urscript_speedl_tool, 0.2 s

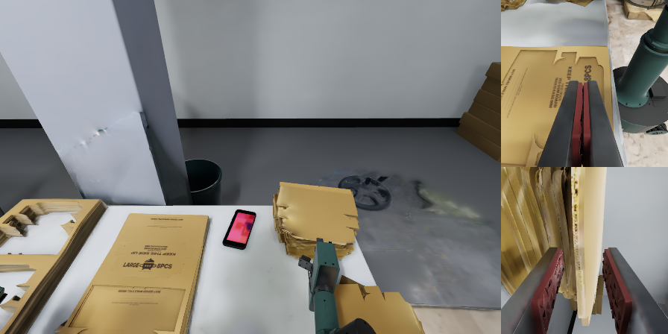R 192 574 413, 19 20 96, 4 -98 20, 23. L -399 486 152, 84 55 3, 3 0 -100, 0. Base. Camera 682, 0 58 81, 100 0 0

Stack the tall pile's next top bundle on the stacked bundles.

speedl(in_tool([0.007, -0.035, 0.016, -0.02, 0.02, 0.02]), a=5) # right
rq_move(165) # right
speedl(in_tool([0.000, 0.000, 0.000, 0.00, 0.00, 0.00]), a=5) # left
rq_move(255) # left
set_base([0.000, 0.000, 0.00])
